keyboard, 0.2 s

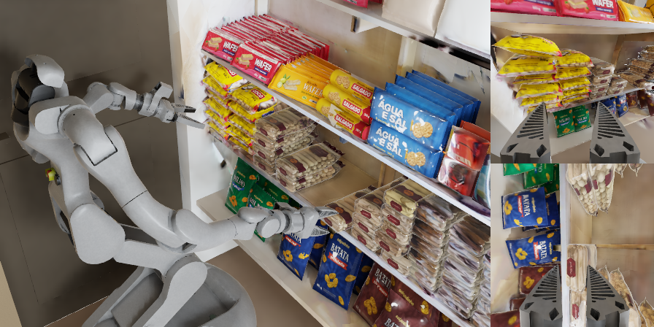R 289 1279 1519, 71 45 53, 37 -89 27, 66. L -185 1119 1947, 84 45 30, 33 0 -94, 119. Base. Camera 1308, 0 56 83, 100 0 0

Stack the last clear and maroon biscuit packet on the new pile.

R> a2 r1 s4 i1 l1
